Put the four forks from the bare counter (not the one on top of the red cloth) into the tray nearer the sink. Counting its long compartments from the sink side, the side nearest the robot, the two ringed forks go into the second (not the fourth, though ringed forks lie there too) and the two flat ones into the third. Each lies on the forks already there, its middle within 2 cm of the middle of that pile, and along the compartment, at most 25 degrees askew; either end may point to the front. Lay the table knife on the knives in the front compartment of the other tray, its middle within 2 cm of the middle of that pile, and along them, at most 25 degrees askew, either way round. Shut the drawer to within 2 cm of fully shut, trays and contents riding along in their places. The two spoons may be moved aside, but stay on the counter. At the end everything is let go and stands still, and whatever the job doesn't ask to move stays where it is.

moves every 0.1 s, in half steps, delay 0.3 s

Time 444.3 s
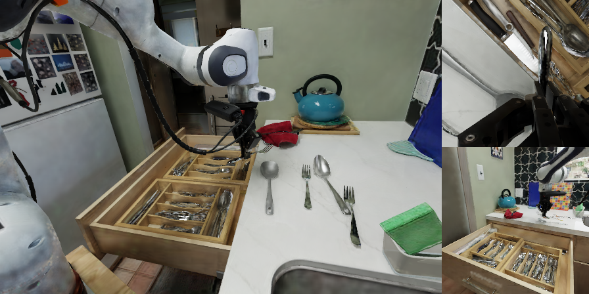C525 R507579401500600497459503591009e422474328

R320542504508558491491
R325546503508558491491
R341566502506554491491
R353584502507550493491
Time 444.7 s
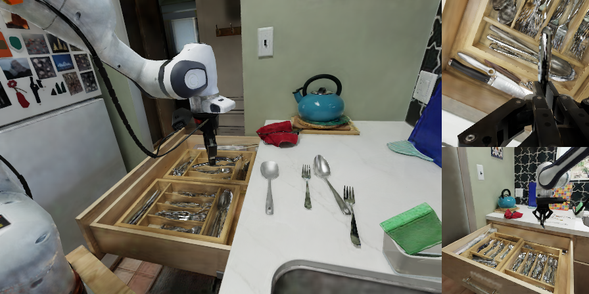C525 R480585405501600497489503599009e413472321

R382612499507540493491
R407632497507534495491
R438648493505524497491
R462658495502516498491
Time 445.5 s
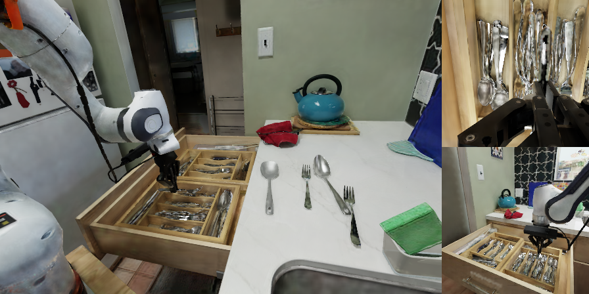C525 R449616407506600498525501597009e411473328

R502558500
R505544505
R505530505
R506518503
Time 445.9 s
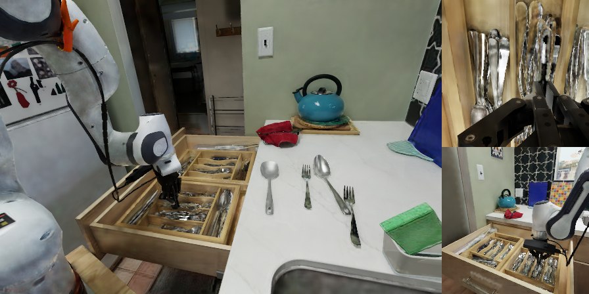C525 R448631407505600497526502597009e419477339

R504510503
R502506502
R502504502
R502506500
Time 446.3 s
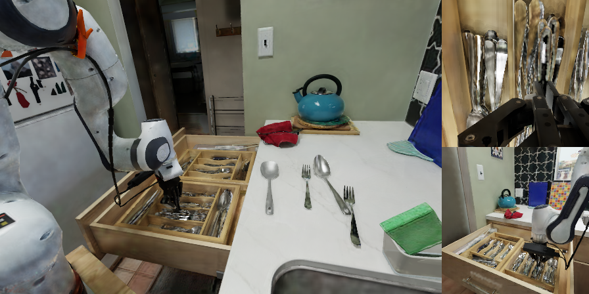C525 R449634407505600497526502597009e421478343

R500506498504500501514
R501504496502500500510
R499502494502500500510
R495500495
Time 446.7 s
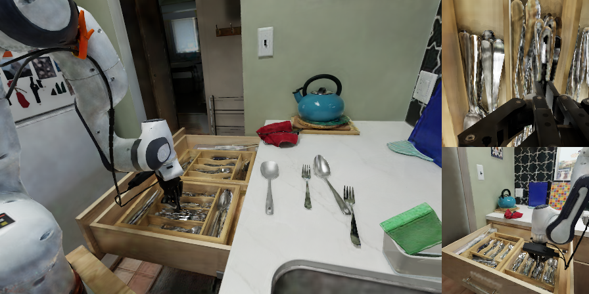C525 R449634408505600498526500597009e421478343

R495500495
R495498495
R497498495
R498498498
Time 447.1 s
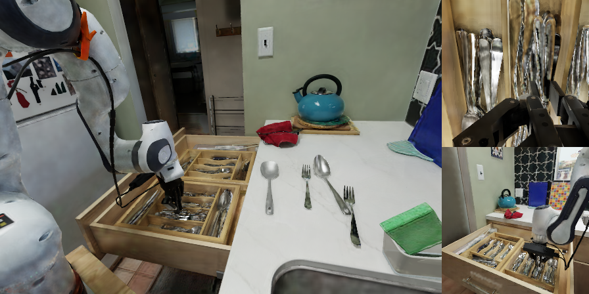C525 R449635408505600499526499596019e422479343

R498496498
R500496500
R500496500
R500496500
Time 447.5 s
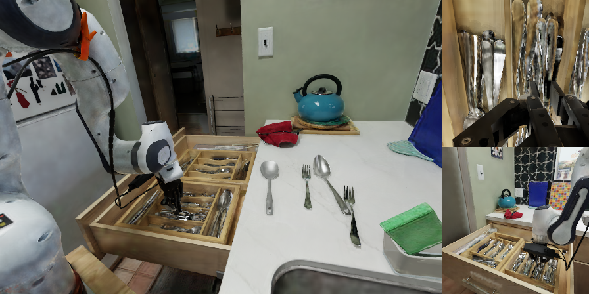C525 R449635407505600499526500597019e422479343

R500496500
R500496500
R500496500
hold
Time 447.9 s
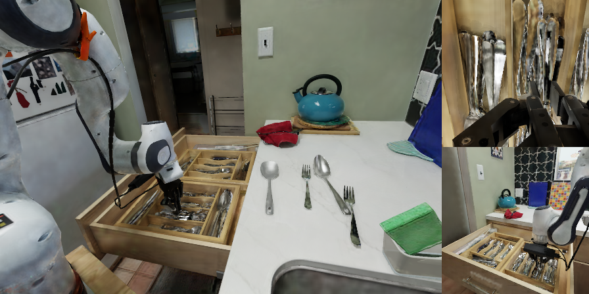C525 R449635407505600499526500597019e422478343

hold
hold
hold
hold
R500468500498498500500
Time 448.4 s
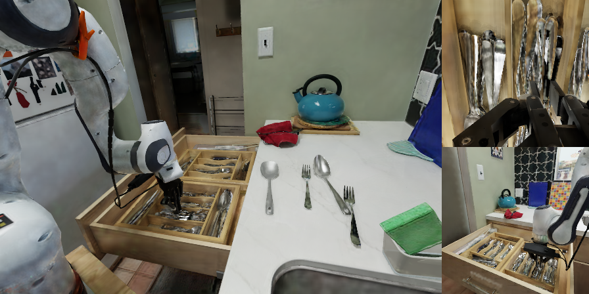C525 R449634407505600499526499597019e421478342

R500436500498496500500
R505386497498492500500
R507344493498488502500
R531324483498478502500
R551318477498470502500
R583336466499462504500
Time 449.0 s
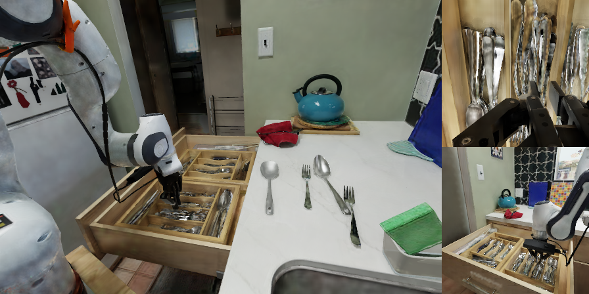C525 R450624408505600499524500597019e415475334

R607358460499456506500
R624378457497452508500
R631392459496448509500
R637404462494444509500
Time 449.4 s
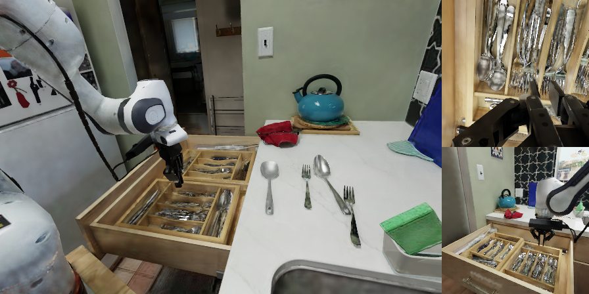C525 R461598404507600500506500600019e406472317

R645412463494440509500
R653424461495438507500
R664436461495434507500
R672458460493432507500
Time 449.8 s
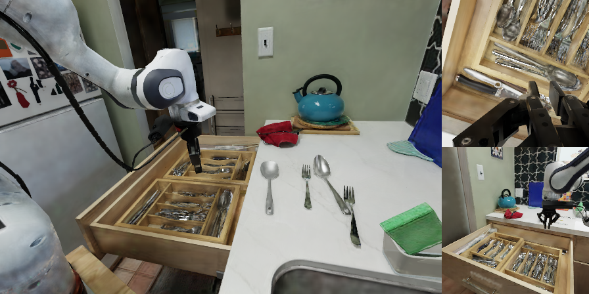C525 R481582396505600501480500598019e406471311

R678474459491430506500
R684490462491428506505
R685502464490428508505
R687510469492426509506
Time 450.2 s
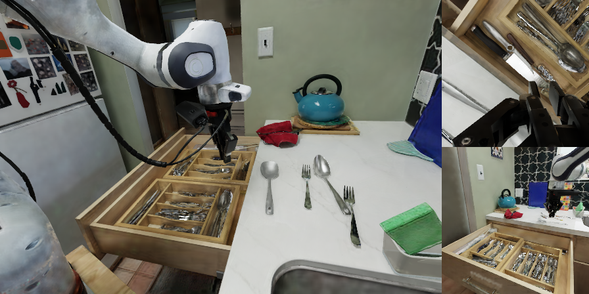C525 R504572387505600503448500586019e411472313

R689512469494426509500
R688520471494428509500
R688528471495428507500
R647554486495444507500
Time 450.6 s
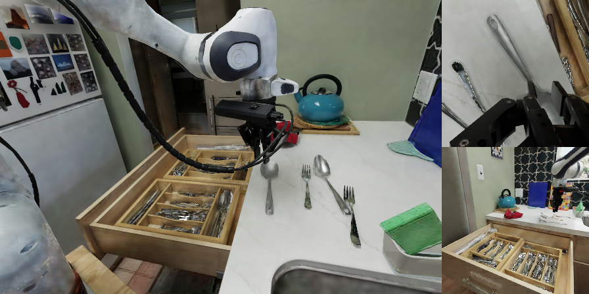C525 R529571378503600502421502561026e424474322

R606580499497462506500
R561568513497478506500
R535544521497486504500
R526518525500492500500
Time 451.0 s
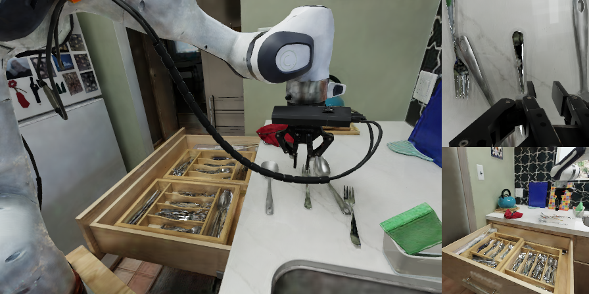C525 R550576371501600501407501537026e437480332

R522502524502494498500
R520498522
R516502521
R515506517
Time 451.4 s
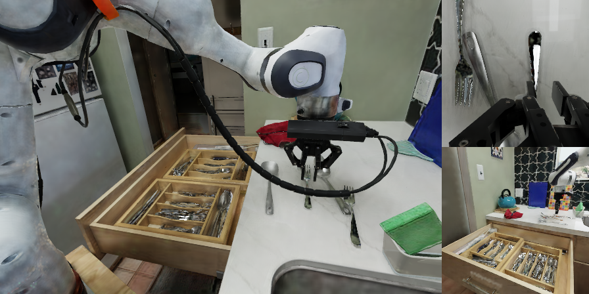C525 R552581371499600499406500533026e442483335

R510508512
R507508507
R502504502
hold
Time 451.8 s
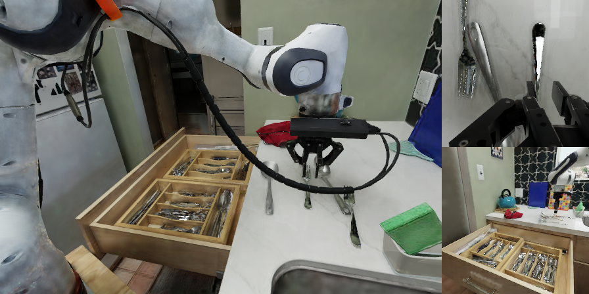C525 R554581373500600500405500531026e443484336

R496496497
R497494495
R497496495
R495496495
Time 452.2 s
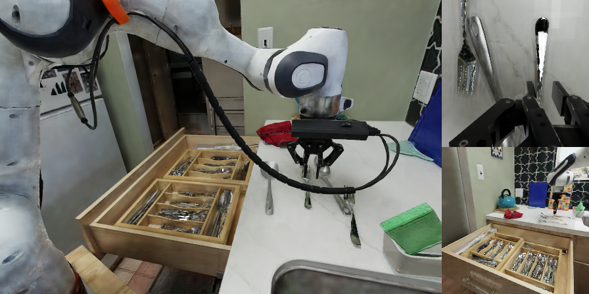C525 R555582374500600500405500531026e444485337

R494498497
R494498499
R494498499
R494498499
R494498499
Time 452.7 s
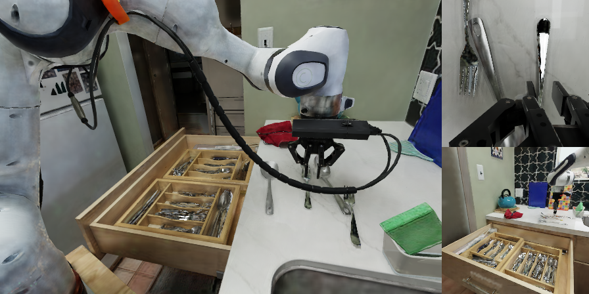C525 R555582374500600500405500531026e444485337

R494498499
R496520509
R498542520
R499560518
R503574515
R510570510
R513562506
R513542506
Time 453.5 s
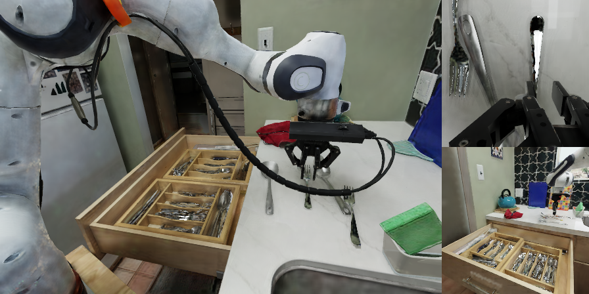C525 R553586376498600500405498531026e445485338

R513528506
R511518508
R511514508
R511514508503500496474
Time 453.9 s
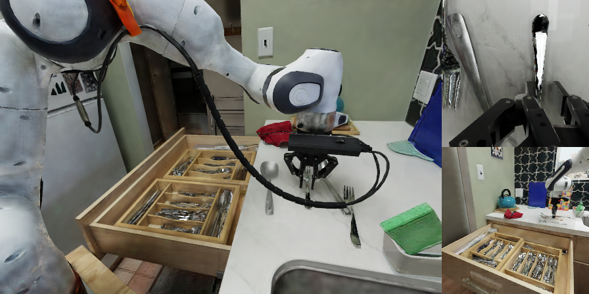C525 R553592376498600499405498531026e446487340

R511514508503500496474
R509514506501500496477
R508512501500500498487
R505510497500500500494
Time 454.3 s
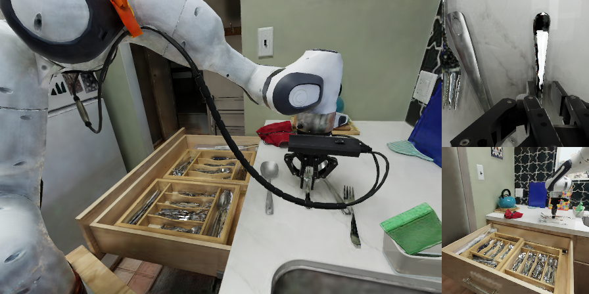C525 R554593376498600500405499531013e447487340

R503510496500500500494
R503510496500500500494
R501510496
R501510496
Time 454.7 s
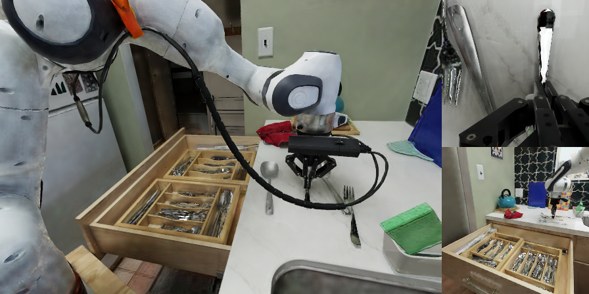C525 R554593377500600500405500531006e447487340

R501510496
R499510496
R499488496
R499466496
R499446496
R499426496
R497430495
R493442493
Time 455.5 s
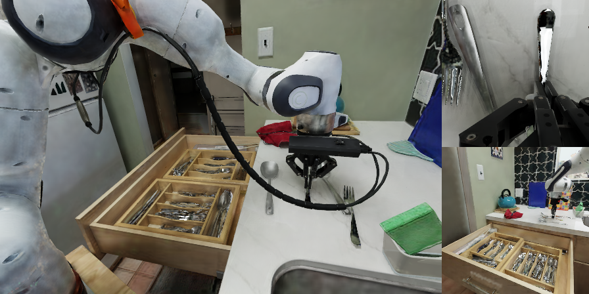C525 R555592377500600501405500531006e447487340

R492458490
R492470490495500503494
R494478491
R497484495
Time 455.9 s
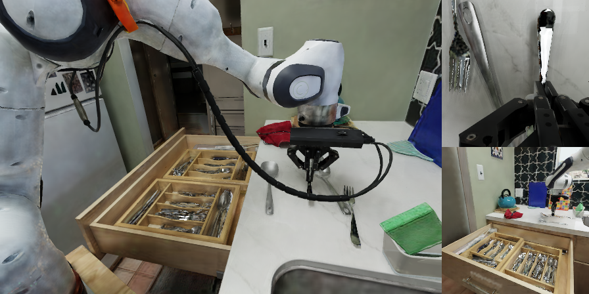C525 R555586378501600502405500531006e445486339

R498492498
hold
hold
hold
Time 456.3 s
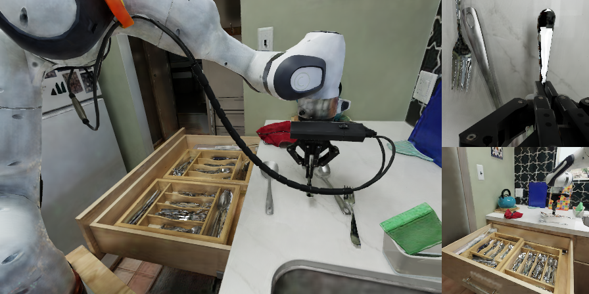C525 R555583377500600500405499530006e445485338

hold
hold
R474492511500512500494
R447480523498524500494
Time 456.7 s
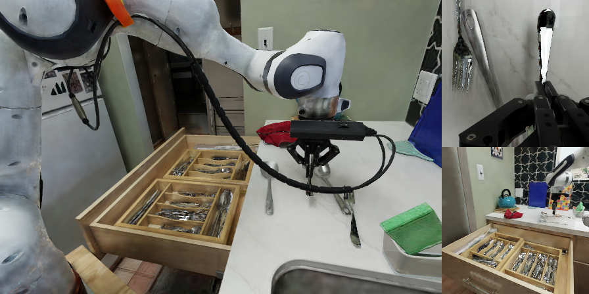C525 R555583377500600500405500531006e445485338

R401468543498540498494
R359460558500552498494
R330468565502560498494
R316478564505564497494
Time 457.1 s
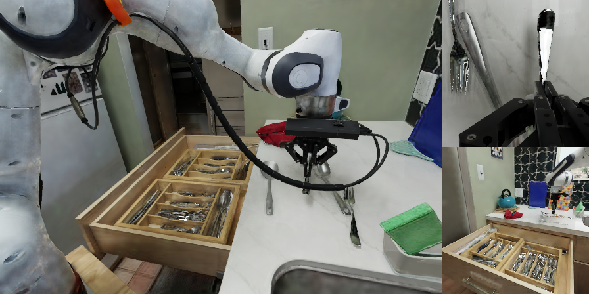C525 R551582379500600499409500541006e441483337

R312500560505566497494
R317520558505566495494
R321534557505568493494
R327540558505568493494
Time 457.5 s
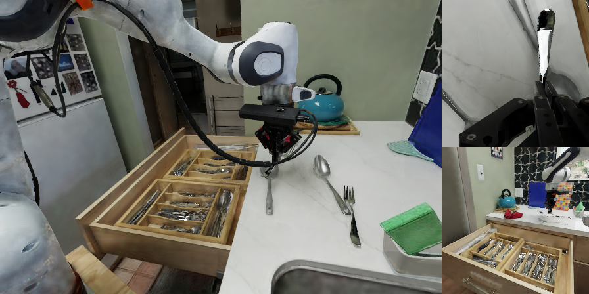C525 R528577391499600497427501568006e430477332

R329540558506568491494
R331538559508568491494
R333538557508568491494
R333536557507568493494
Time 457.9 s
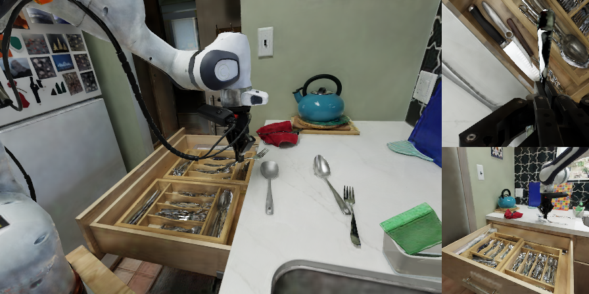C525 R502581401500600497456503590006e420474326

R340546554507566493494
R348556554507564493494
R366582547507556493494
R383604540507550495494
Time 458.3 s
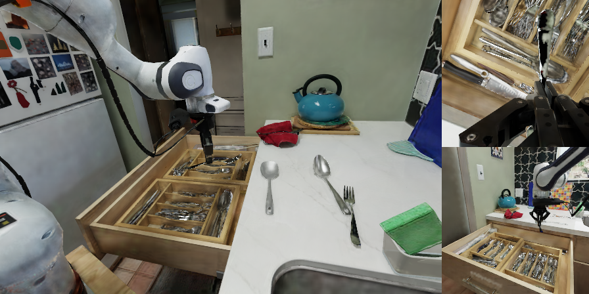C525 R477586412502600497490503599006e414472324

R413630529505538497494
R437650523504530499494
R465664516502520498494
R480670511502512500494
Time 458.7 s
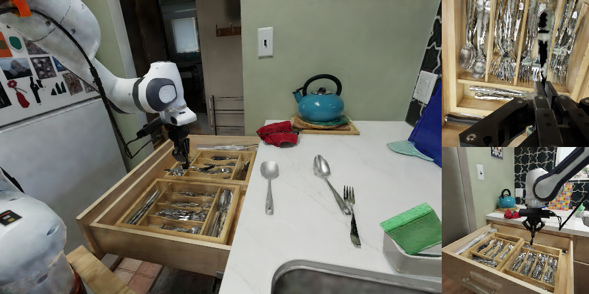C525 R458598419505600498517501598006e413473327

R490658508502506500494
R495644507
R497610506
R501582506
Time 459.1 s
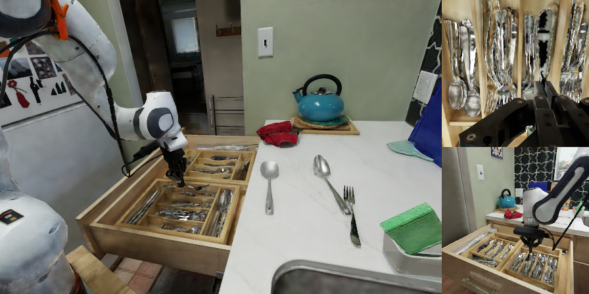C525 R453620420505600498526501597006e418477339

R504558509
R504546511
R504532511
R503524509
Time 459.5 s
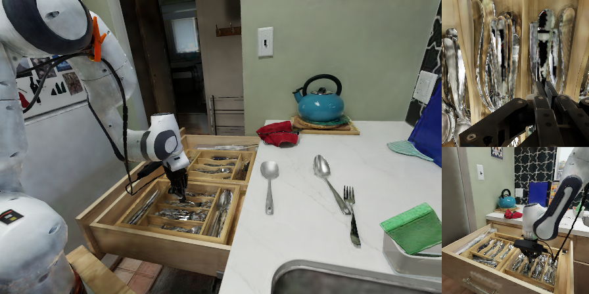C525 R452634419504600497526502596006e423482350

R503516509
R503512507
R503510507
R501510506
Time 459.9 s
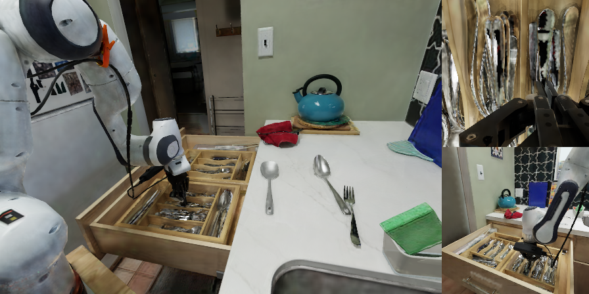C525 R453637420504600497526501596006e424483352

R499510504
R500508502
R500504500500500500514
R502500500500500500510
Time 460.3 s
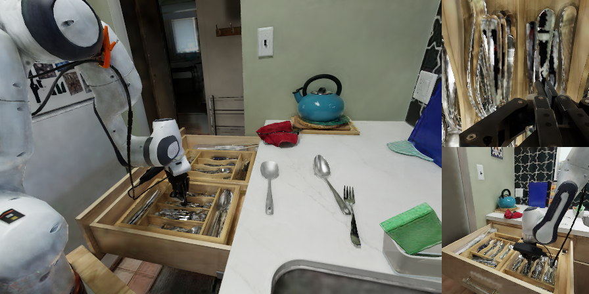C525 R453638420505600498526500597006e424484353

R500500498500500500510
hold
hold
hold
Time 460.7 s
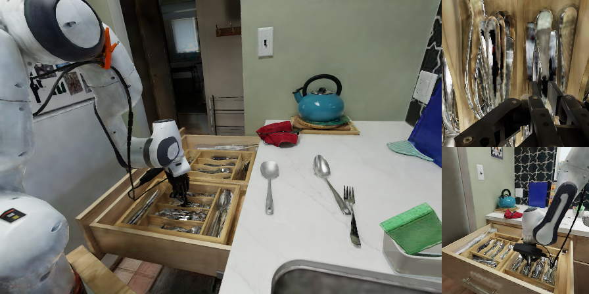C525 R453639421505600499526500596016e424484354

hold
hold
R500466500500498500500
R500432500500496500500
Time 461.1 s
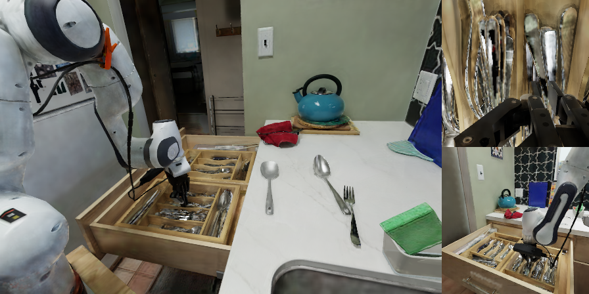C525 R453639421505600499526500596016e424484353

R500378498500492500500
R499330492498490502500
R515304474497482504500
R530298457497478506500
R561322430495468507500
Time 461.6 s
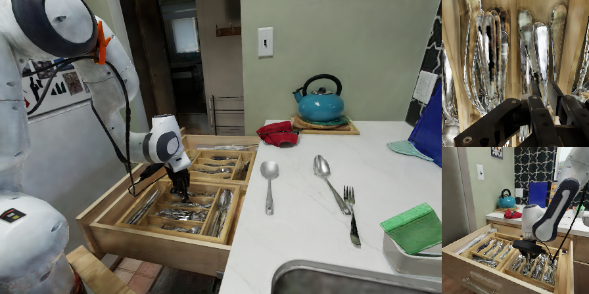C525 R455629422507600499525499597016e421480346

R587348410495462507500
R608376398494458509500
R615392395494456511500
R616402397494454511500
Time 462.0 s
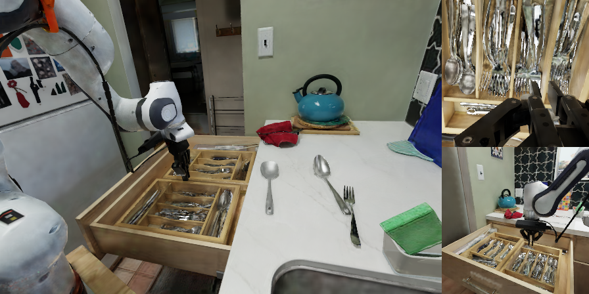C525 R464602417507600499512500599016e414474329

R615406401496454511500
R619412404496450511500
R621418402496448511500
R628428401496446511500
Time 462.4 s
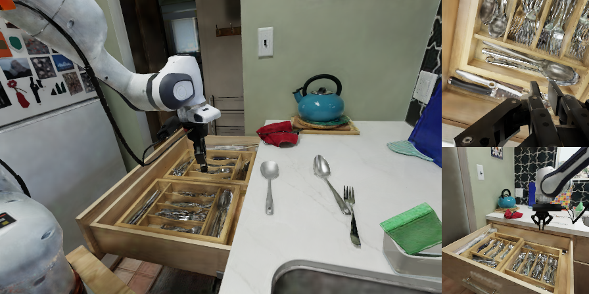C525 R484587402506600497491503600016e413472319

R632438402494446511500
R636452403494444511500
R641464408494442513500
R647478409494440513506
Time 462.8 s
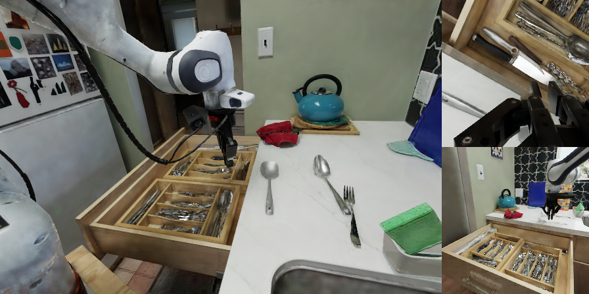C525 R505576387504600497467504594016e415472316

R650488411495440515506
R652494414495440515506
R653496416497440516500
R657496419497440516500
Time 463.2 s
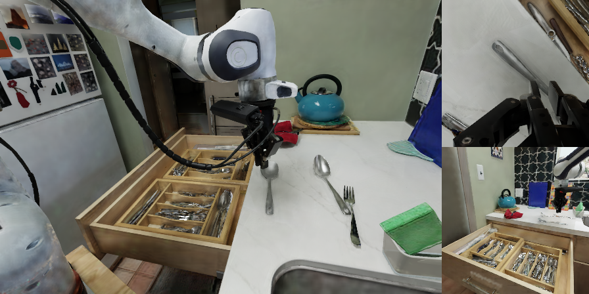C525 R527571370503600495443506582023e422473320

R659496419497440516500
R654512422499442516500
R650528425499444514500
R609560449502458513500
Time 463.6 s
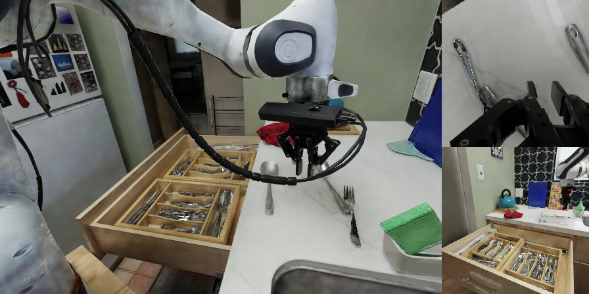C525 R550570355501600492422505562024e435479328

R570584470502470511500
R535566496504480511500
R518536513507486507500
R513508519510490502500
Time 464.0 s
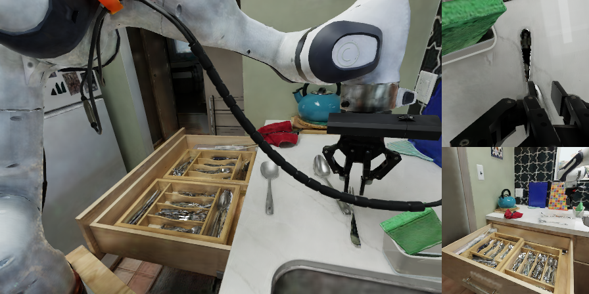C525 R567577342498599489411503545024e449487334

R509492518510494500500
R508488514512494500500
R506492513512496502500
R503494509510496502500
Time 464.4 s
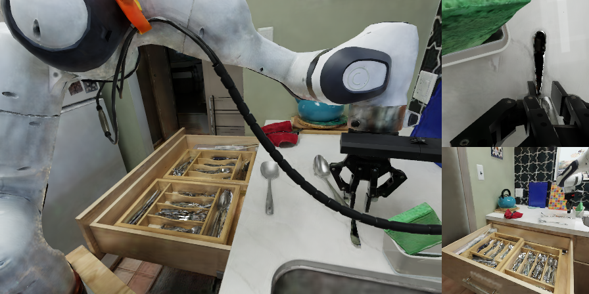C525 R569583342496599487409502542024e454491336

R499498506506498503500
R495500503
R493500505
R493500503
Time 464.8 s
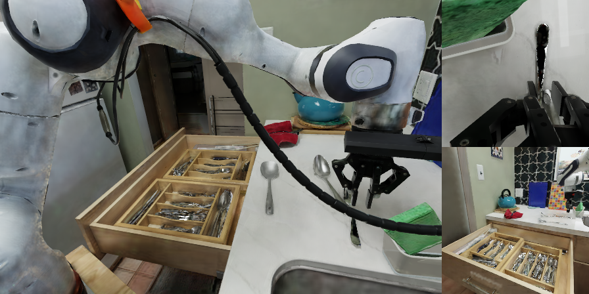C525 R570582343497600492408501540024e455491335

R494500501
hold
hold
hold
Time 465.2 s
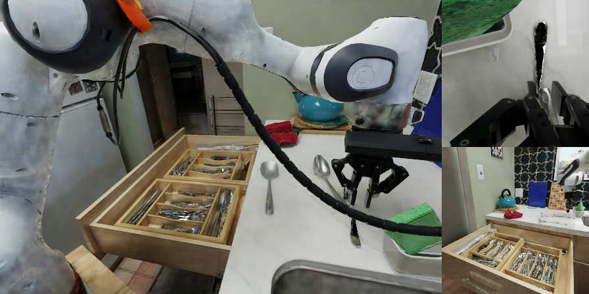C525 R570582344496600492408499540024e455491335

hold
R498522500
R496544501500502500500
R496562499
R498572498
R502566498
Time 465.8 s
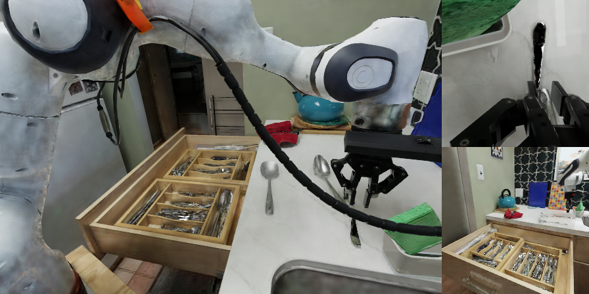C525 R569583344495600492408498540024e455491335

R502556498
R504538499501502494500
R504522499501500494500
R504512501501500494500
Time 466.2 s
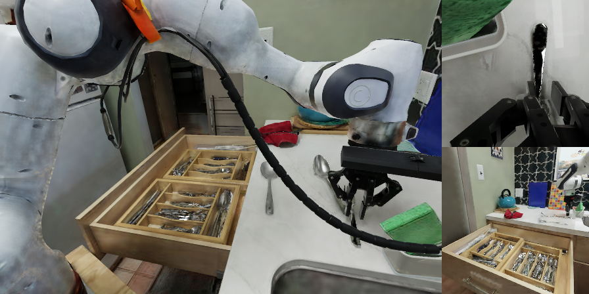C525 R568591343493599491409497540024e457493336

R504508501501500494500
R504508501501500494476
R504508501501500494476
R500508500501500496479
